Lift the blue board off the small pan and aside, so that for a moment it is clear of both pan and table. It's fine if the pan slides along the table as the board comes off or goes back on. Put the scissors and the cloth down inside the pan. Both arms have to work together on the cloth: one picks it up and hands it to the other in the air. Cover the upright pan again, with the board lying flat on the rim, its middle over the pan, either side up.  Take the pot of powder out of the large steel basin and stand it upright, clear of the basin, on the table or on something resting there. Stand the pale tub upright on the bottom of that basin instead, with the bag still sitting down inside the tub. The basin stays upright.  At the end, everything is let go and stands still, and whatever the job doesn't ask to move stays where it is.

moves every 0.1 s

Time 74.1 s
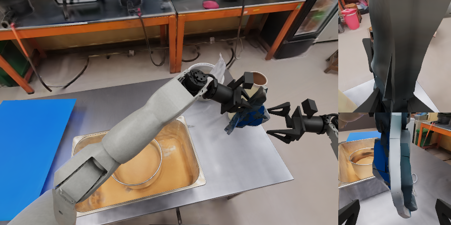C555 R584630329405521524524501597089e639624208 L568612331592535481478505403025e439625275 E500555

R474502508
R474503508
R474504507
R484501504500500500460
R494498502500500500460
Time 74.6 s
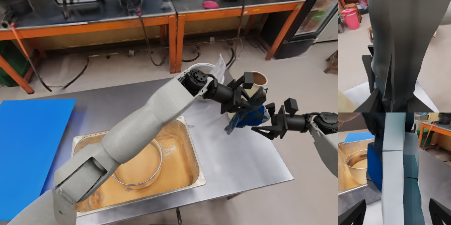C555 R574632331405521523524501597064e635627211 L568612331592535481478505403025e439625275 E500555

R499498501501500500460
R500498502501500500460
R500499502500500500463
R500499501500500500480
R500500500500500500483 L500502500
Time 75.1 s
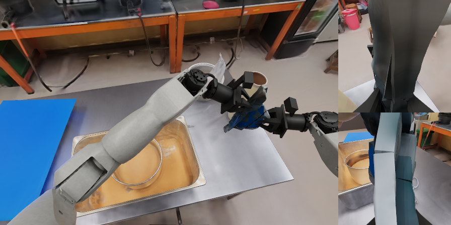C555 R574631332405521523524501597018e635627211 L568612331592534481478505403025e439625275 E500555

R500501500500500500484 L500502500
R500501500500500500484 L500502500
L500502500
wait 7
B501504504
B501509507
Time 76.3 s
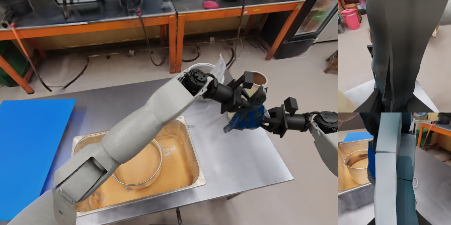C555 R574631332405521524524501597017e635627212 L568612331592534481478505403025e438625275 E500555

B502514510
B502517511
B503519512
B503519512
B503519512
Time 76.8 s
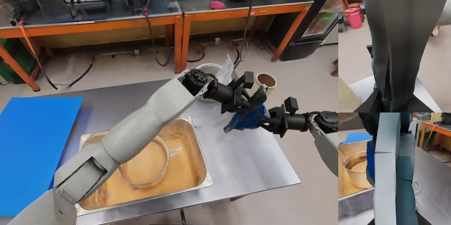C556 R575630331405521522523500597017e638626211 L569611330592534483480505402024e440624271 E500555

B502519512
B502519512
B502519511
B502520511
B503520511
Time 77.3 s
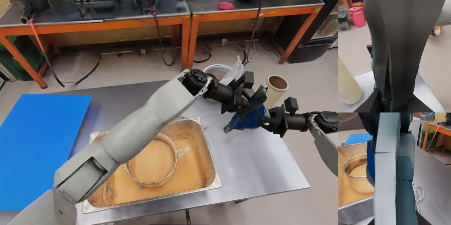C556 R577631332405521524524500597017e639627212 L572611331592534482479505402024e442625274 E500555

B503519512
B503519512
B502519512
B502519512
B502519512
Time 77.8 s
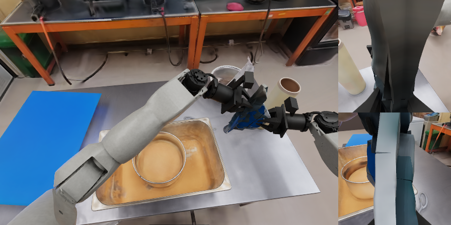C555 R579631336405521524524501597017e640627216 L573612335592534482479505402024e444625278 E500555

B502519512
B503519512
B503519512
B503519511
B502519511
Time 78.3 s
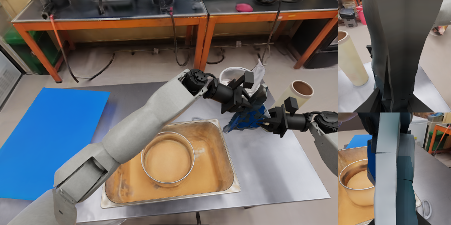C555 R575631340405521524525501597016e637627219 L570612339592534481478505403024e440626282 E500555

B502519511
B502519512
B503519512
B503519512
B503519512
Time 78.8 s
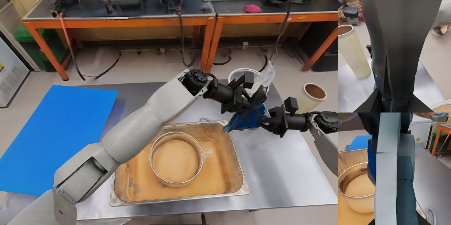C555 R575632333405521524525501597016e636628212 L570613332592534481478505403024e440626276 E500555

B502519512
B502519512
B502519512
B503519512
B503519511
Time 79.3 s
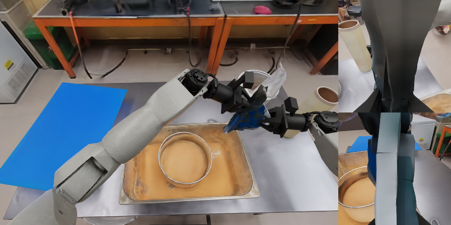C555 R570629335405521523524501597016e632625215 L565610334592534482479505402024e435623277 E500555

B503519511
B503519512
B502519512
B502519512
B502519512
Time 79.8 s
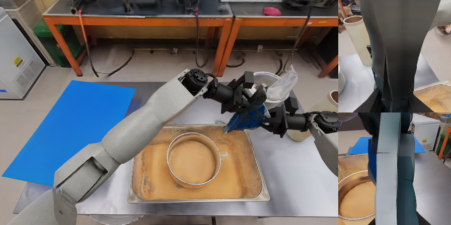C555 R576634330405521524524501597016e638630209 L570615329592534481478505402024e441628272 E500555

B503519512
B503519512
B503519511
B503519511
B502519512
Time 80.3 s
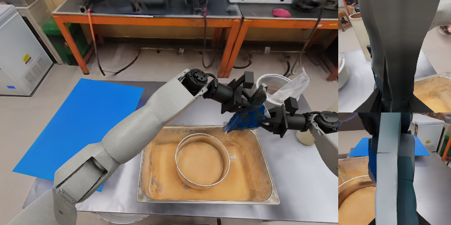C555 R571633332405521524525501597016e633629211 L566613331592534481478505403024e436627274 E500555

B502519512
B502519512
B503519512
B503519512
B503519512
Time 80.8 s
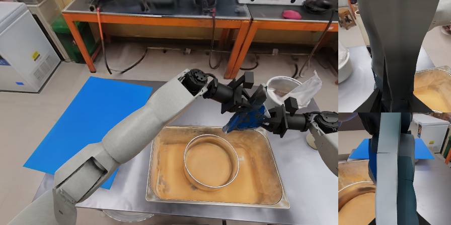C555 R573631334405521523524501597016e636627213 L568612333592534482479505402024e439625275 E500555

B503519511
B502519511
B502519511
B502519512
B502519512
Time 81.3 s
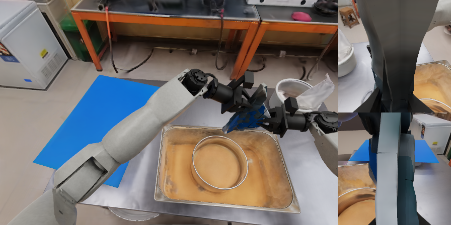C555 R576629331405521524524501597016e637625210 L570610330592534482479505402024e441623273 E500555

B502519512
B502519512
B502519512
B502519512
B502519512
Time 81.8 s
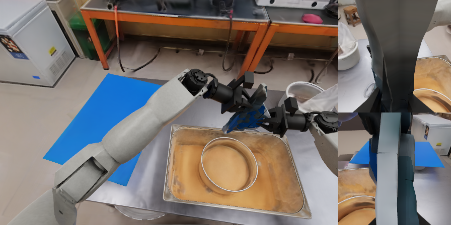C554 R575630335405521523524501597016e638626215 L569611334592534482479505402024e440624276 E500555

B502519511
B502519511
B501519511
B501519512
B501519512
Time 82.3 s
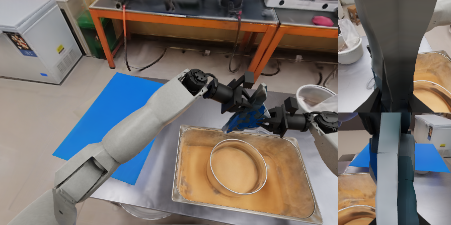C555 R572631335405521523523501597016e635627215 L566612334592534483480505402024e438626276 E500555

B501519512
B501519512
B501519512
B501519512
B501519512
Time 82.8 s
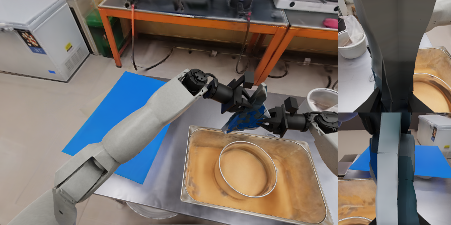C555 R573631336405521523524501597015e636626216 L568611335592534482479505402024e439625278 E500555

B501519512
B501519511
B501519511
B501519511
B501519512
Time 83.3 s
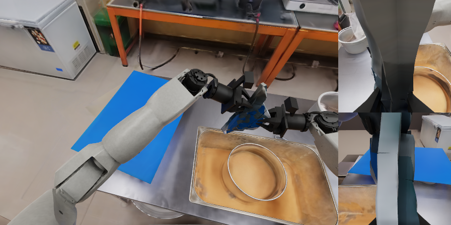C555 R572632337405521523524501597015e634628216 L566612336592534482479505402024e437626278 E500555

B501519512
B501519512
B500514508
B500510505
B500505502
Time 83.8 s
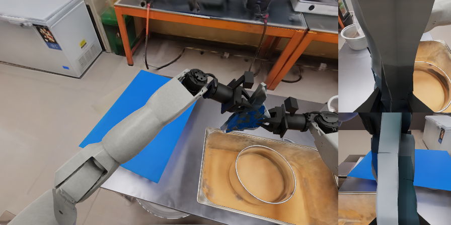C555 R574633333405521524524501597015e636629213 L569613332592534482479505402024e439627275 E500555

hold
hold
hold
hold
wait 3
L500501500500500500540
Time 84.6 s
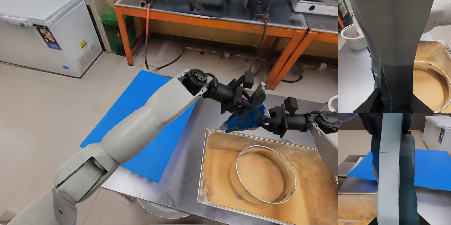C555 R574633333405521524524501597015e636629213 L569613332592534482479505402027e439627275 E500555

L500501500500500500540
L500501500500499500538
L500501500500500500518
L501502499500500500505
hold
